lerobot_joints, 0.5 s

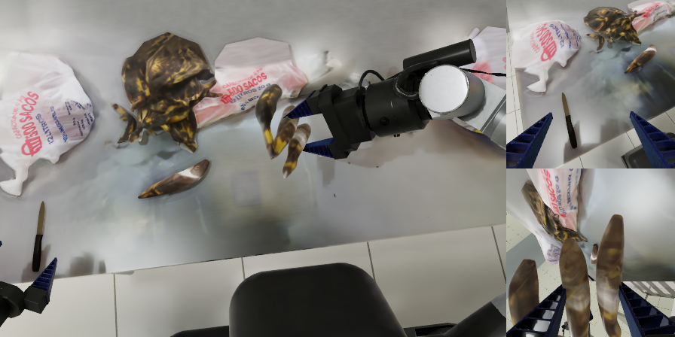R joints 71 -137 -76 -103 -160 42 -32, 401 -87 159, 16 72 -67, -73 -37 -57, 63. L joints 66 50 69 -131 124 53 136, 239 411 151, 73 -31 -61, -40 -92 0, 103. Camera 142 23 934, 25 -3 -97, -12 -99 0
{"right_j1.pos": 70.7, "right_j2.pos": -136.5, "right_j3.pos": -76.2, "right_j4.pos": -102.7, "right_j5.pos": -159.7, "right_j6.pos": 42.5, "right_j7.pos": -32.2, "right_grip.pos": 61, "left_j1.pos": 66.1, "left_j2.pos": 50.4, "left_j3.pos": 69.4, "left_j4.pos": -130.9, "left_j5.pos": 124.4, "left_j6.pos": 52.7, "left_j7.pos": 136.0, "left_grip.pos": 100}

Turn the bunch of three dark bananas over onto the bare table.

{"right_j1.pos": 77.0, "right_j2.pos": -136.2, "right_j3.pos": -79.8, "right_j4.pos": -106.0, "right_j5.pos": -167.9, "right_j6.pos": 36.8, "right_j7.pos": -36.2, "right_grip.pos": 51, "left_j1.pos": 66.1, "left_j2.pos": 50.4, "left_j3.pos": 69.4, "left_j4.pos": -130.9, "left_j5.pos": 124.4, "left_j6.pos": 52.7, "left_j7.pos": 136.0, "left_grip.pos": 100}
